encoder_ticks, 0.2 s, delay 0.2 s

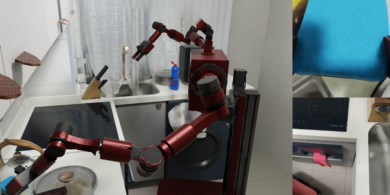R joints 21 17 9 -112 97 70 19, 473 -436 312, 62 35 -70, 44 -90 -6, 92. L joints 22 46 -52 -46 -72 62 27, 701 733 71, 68 -18 -71, -25 -97 0, 66. Camera 117 1487 723, 14 -93 -34, -99 -14 0
2289,2245,2148,774,3150,2844,2263,92,2303,2570,1456,1525,1228,2750,2355,66

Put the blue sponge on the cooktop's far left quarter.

2289,2245,2148,774,3150,2844,2263,92,2302,2565,1455,1516,1227,2756,2350,59
